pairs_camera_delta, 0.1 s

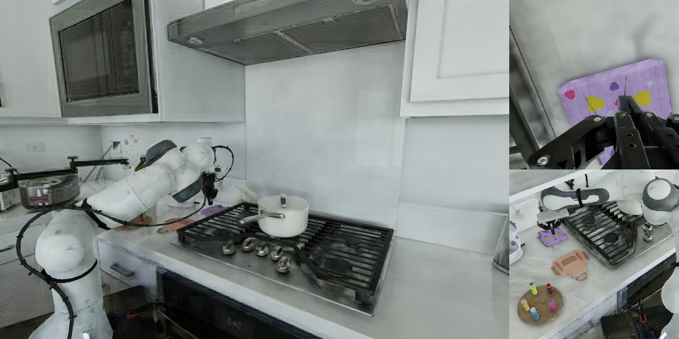R -237 178 1382, 4 98 20, -67 -12 73, 1. Camera 465, -1 -99 -17

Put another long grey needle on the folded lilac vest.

position x=+10 y=+15 z=+11 rotation rx=-2.2 ry=-2.7 rz=+1.2 grip=-1
